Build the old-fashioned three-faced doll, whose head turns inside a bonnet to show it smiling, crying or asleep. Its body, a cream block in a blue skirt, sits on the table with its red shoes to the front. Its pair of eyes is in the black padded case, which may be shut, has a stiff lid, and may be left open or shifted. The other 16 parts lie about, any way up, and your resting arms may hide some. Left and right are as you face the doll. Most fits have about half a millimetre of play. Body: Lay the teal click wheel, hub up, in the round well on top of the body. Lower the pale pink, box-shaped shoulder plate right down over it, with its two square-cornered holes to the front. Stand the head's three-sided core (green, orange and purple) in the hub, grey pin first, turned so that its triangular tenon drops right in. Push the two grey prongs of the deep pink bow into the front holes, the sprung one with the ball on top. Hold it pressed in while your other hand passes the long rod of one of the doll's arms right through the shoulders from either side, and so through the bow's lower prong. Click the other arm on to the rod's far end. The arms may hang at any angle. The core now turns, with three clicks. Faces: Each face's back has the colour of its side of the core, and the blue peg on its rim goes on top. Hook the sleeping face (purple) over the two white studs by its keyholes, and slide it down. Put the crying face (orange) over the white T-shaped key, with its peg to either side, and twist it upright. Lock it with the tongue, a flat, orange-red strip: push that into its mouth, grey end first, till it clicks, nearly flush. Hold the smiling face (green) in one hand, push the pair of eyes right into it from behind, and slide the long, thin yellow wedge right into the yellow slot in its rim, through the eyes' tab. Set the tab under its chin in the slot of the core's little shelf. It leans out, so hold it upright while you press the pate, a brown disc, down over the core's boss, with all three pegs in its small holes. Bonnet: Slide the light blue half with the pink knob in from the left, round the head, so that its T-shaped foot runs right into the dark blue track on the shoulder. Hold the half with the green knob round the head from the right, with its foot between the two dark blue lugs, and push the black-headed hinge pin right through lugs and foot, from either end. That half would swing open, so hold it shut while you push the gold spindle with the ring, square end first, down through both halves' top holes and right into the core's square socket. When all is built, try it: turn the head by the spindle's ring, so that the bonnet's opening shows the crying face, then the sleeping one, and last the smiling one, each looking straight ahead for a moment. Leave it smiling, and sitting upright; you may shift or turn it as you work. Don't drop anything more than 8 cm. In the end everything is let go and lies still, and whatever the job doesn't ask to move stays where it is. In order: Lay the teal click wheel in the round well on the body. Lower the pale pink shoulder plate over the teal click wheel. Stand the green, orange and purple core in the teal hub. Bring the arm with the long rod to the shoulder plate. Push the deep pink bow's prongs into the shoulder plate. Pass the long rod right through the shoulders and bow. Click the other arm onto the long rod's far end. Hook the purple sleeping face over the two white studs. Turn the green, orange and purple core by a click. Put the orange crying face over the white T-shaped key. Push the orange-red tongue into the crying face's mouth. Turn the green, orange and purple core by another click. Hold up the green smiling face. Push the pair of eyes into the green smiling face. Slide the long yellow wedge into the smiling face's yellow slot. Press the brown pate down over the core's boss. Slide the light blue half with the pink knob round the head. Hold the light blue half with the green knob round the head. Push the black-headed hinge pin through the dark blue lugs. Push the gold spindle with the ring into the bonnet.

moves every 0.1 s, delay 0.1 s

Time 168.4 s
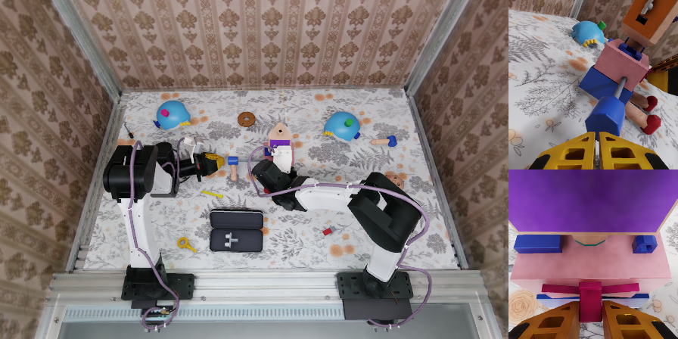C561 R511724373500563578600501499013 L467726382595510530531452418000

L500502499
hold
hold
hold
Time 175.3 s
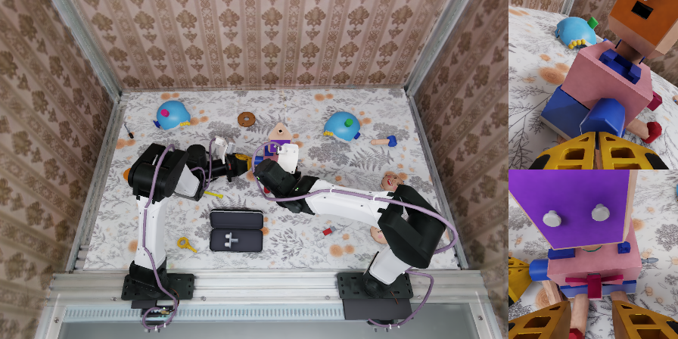C561 R512711367498562579599511494027 L491726382595510530531451419000

R550511497487517495500
R549512498487517496500
R547514499485517498500
R542516498486515498500
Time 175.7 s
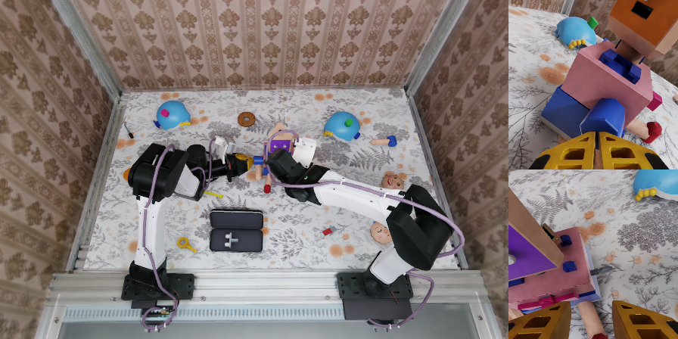C561 R523710370510565575597512477027 L491726382595510530531451419000

R545518500485516499500
R544521499484516499500
R539521498484514499500
R541524500483515499500
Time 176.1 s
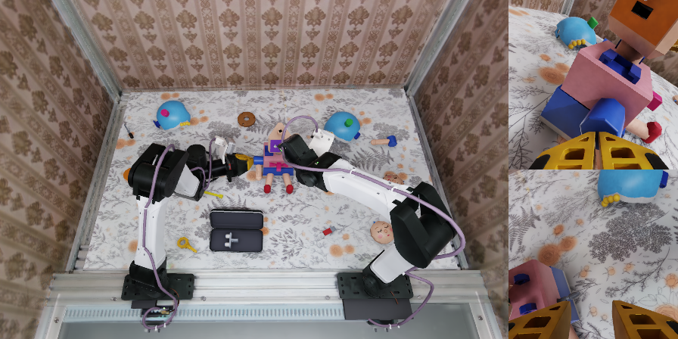C561 R535709375519570569591515461027 L491726382595510530531451419000

R541529499482516499500
R536531497482513498500
R539533496481515499500
R540532497480516501500
